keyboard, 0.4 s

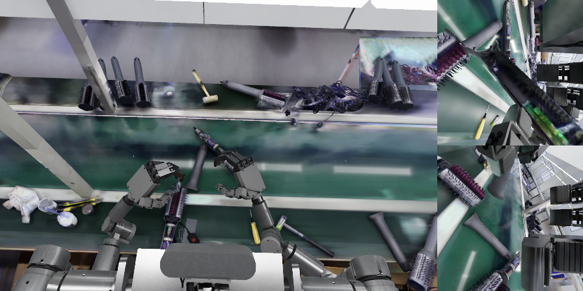R 29 985 420, -83 53 18, -7 23 -97, 62, tips -59 -56 143, -75 -126 141, -52 -146 140, -6 -90 65. L -138 988 379, 75 66 -1, 37 -41 83, 28, tips -56 91 120, -64 135 124, -33 138 122, -11 105 33. Camera 1227, 2 87 48, 100 -2 0

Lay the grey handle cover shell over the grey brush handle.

R> a7 f2 w6 k3 e4 j7 z2 index -1 -1 0 L> d16 r8 w10 k5 q4 l5 x2
